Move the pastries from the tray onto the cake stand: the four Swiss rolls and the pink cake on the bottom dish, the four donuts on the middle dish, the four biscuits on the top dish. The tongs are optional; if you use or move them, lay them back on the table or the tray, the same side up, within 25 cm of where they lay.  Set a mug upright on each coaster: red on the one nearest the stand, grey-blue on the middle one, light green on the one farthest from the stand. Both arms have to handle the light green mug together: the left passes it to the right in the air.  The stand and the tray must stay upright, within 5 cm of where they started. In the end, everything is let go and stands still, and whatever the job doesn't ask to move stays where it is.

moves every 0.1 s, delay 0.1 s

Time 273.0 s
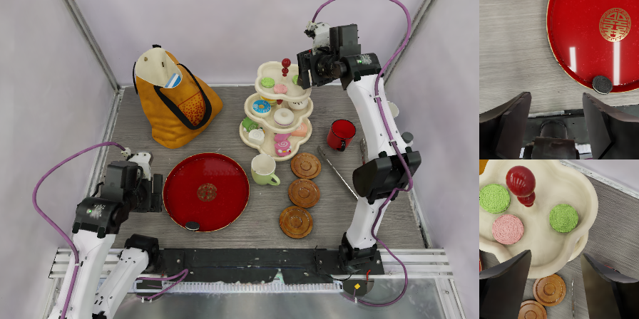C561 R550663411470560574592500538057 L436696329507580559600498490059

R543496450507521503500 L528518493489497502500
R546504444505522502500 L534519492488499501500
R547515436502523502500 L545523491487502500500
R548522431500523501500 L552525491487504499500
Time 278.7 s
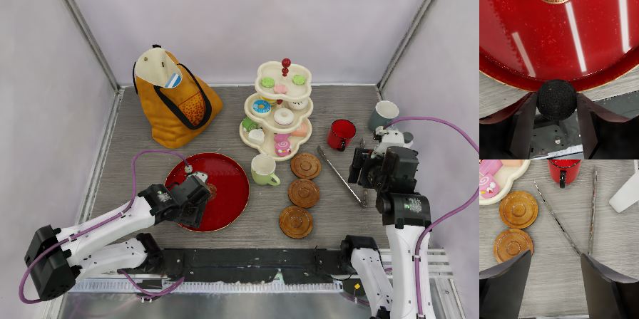C561 R583684346507557582600500491057 L460717324512593536596499472045

L530448538514502499490
L547448556521503496490
L557447562524505495490
L561446564524507494490
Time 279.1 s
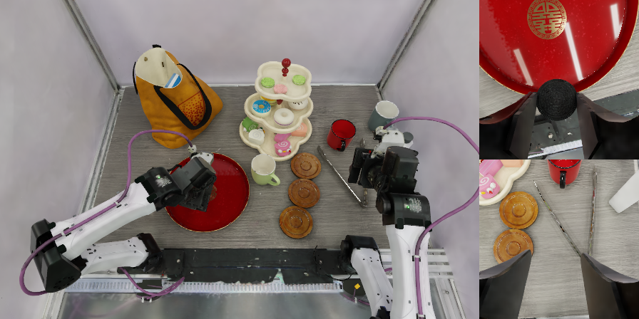C561 R583684347507556582600500491057 L471702336514586549596500471045

L562443560522510494490
L563441559521512494490
L563444555518515495490
L562447552516517496490
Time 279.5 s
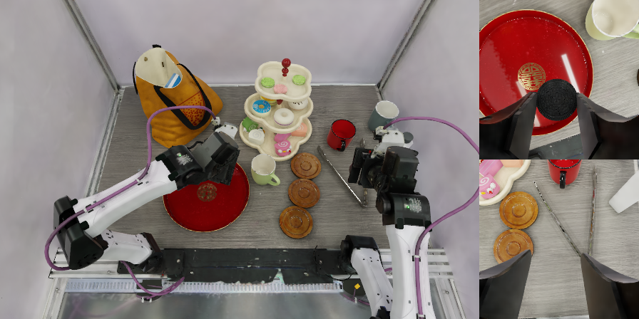C561 R583684347507556582600500491057 L489687353525574562593500463045

L561448551514518496490
L561449549512519496490
L563450555513519493490
L564451560515519491490
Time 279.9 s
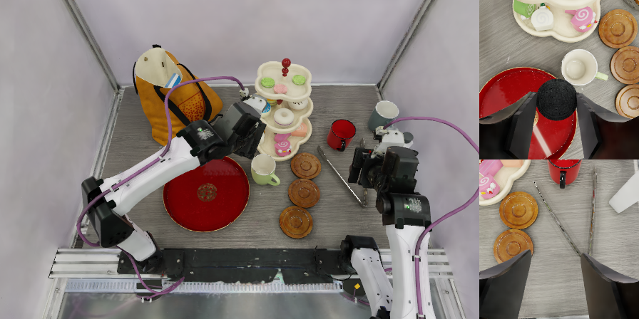C561 R583684347507556582600500491057 L508672368537565566587502450045

L564454567519518488490
L566454572522518485490
L562459572523516483490
L559461572523514482490
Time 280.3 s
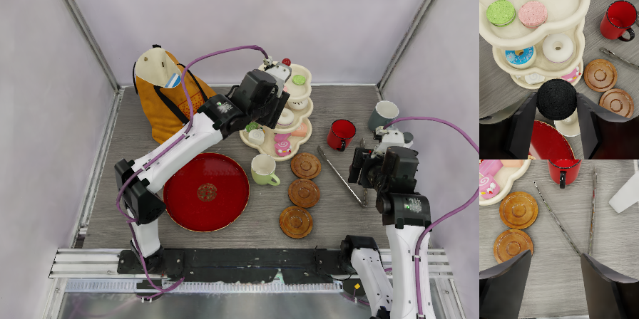C561 R583684347507556582600500491057 L523663386549552570581501442045

L547470562520511484490
L538475553517509486490
L524486538511506491490
L514491528507503494490
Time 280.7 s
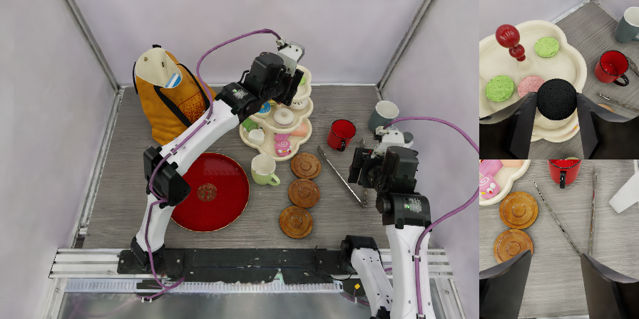C561 R583684347507556582600500491057 L536660406559535573578499437045

L508491517505503496490
L506491510505503497490
L505490506504503497490
L505490504504503497490
